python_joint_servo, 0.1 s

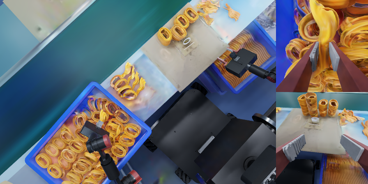R joints 66 -70 -70 -135 28 64 1, 308 -403 137, 77 0 -64, 1 -100 0, 70. L joints -131 -77 115 -82 -31 102 52, 554 366 130, 19 -15 -97, -96 -22 -15, 18. Camera 486 121 1530, 2 -3 -100, -73 -68 0
right.servo_j([1.144, -1.216, -1.222, -2.363, 0.487, 1.122, 0.019])
right.gripper.move(0.070)
left.servo_j([-2.285, -1.351, 2.006, -1.438, -0.542, 1.774, 0.916])
left.gripper.move(0.018)

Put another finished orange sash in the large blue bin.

right.servo_j([1.155, -1.212, -1.217, -2.366, 0.493, 1.139, 0.021])
left.gripper.move(0.000)
